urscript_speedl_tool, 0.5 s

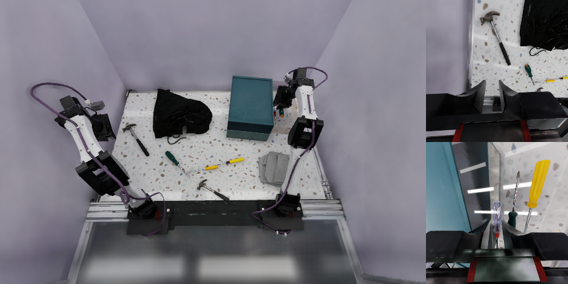R 347 851 711, -25 86 44, 94 33 -11, 30. L -468 761 455, 1 91 42, 97 -11 20, 30. Camera 964, 0 87 49, 100 0 0

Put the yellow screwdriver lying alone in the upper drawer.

speedl(in_tool([0.028, -0.053, -0.149, 0.03, 0.19, -0.07]), a=5) # right
rq_move(168) # right
speedl(in_tool([0.000, 0.000, 0.000, 0.00, 0.00, 0.00]), a=5) # left
rq_move(167) # left
